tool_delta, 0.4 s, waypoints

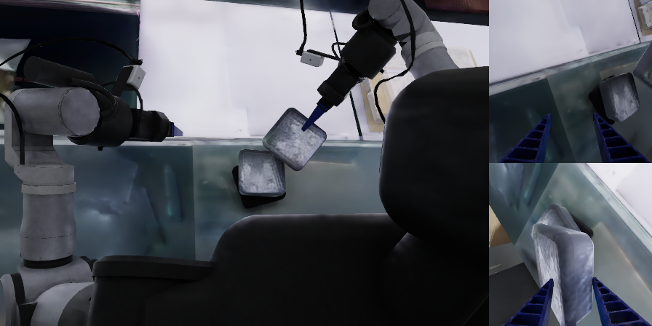R 275 696 440, -46 80 -39, 49 59 64, 45. L -27 702 391, 58 72 39, 82 -53 -22, 50. Camera 867, 17 89 42, 98 -18 0

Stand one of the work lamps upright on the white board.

R513535451461483462475 L459565578460468472499
